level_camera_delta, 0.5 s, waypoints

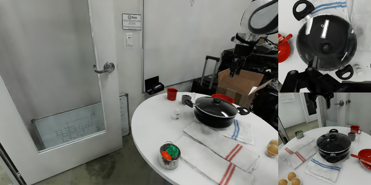R 509 245 684, 1 100 -1, -76 1 -65, 84. Camera 578, 0 45 89, 100 -1 0

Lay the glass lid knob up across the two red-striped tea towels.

R490644556500499502500
